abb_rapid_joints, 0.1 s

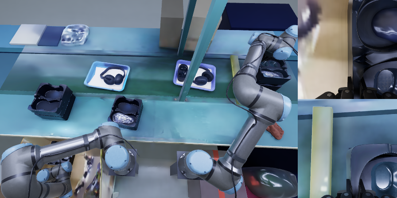R joints -118 -146 -33 -83 95 -25, 720 -731 168, 17 -1 -98, -6 -100 0, 11. L joints 26 -162 -108 0 88 -68, -98 728 -343, -1 3 -100, -7 100 3, 11. Camera -96 33 1068, 46 3 -89, 5 -100 -1
T_ROB_R: MoveAbsJ [-118.5,-146.5,-33.3,-82.9,94.6,-25.1], vmax, fine, tool0;
T_ROB_R: g_MoveTo 11.0;
T_ROB_L: MoveAbsJ [25.9,-161.6,-108.2,0.4,88.5,-68.1], vmax, fine, tool0;
T_ROB_L: g_MoveTo 11.4;

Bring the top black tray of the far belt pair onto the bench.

T_ROB_R: MoveAbsJ [-118.4,-145.7,-28.7,-88.4,94.6,-25.3], vmax, fine, tool0;
T_ROB_R: g_MoveTo 0.2;
T_ROB_L: g_MoveTo 0.1;
